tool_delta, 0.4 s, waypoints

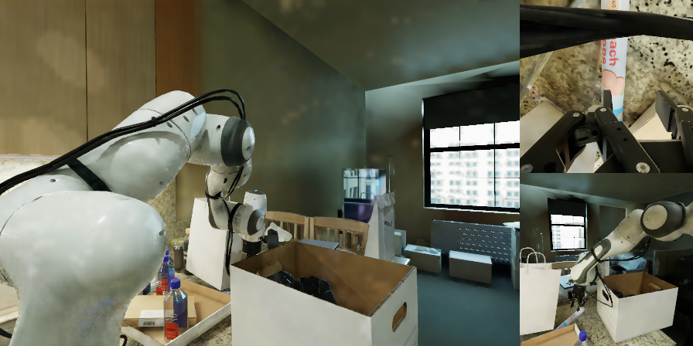R -45 405 1011, -8 97 21, -3 21 -98, 45. Camera 510, 0 0 100, 100 1 0

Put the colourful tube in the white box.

R505487594501501501501
